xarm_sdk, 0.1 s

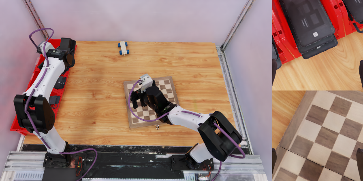R 317 -45 104, 74 51 -45, 55 -84 -4, 92. L 398 367 194, 36 67 -65, 88 -47 0, 91. Camera -157 -26 992, 49 0 -87, 2 -100 1
right.set_servo_cartesian([317.0, -44.8, 103.7, -174.7, -63.3, 28.5])
right.set_gripper_position(846)
left.set_servo_cartesian([398.1, 366.6, 193.6, -180.0, -49.7, 62.1])
left.set_gripper_position(839)

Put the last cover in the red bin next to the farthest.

right.set_servo_cartesian([317.0, -44.8, 103.8, -174.6, -63.4, 28.5])
right.set_gripper_position(849)
left.set_servo_cartesian([398.9, 365.8, 191.6, -180.0, -49.5, 62.3])
left.set_gripper_position(850)
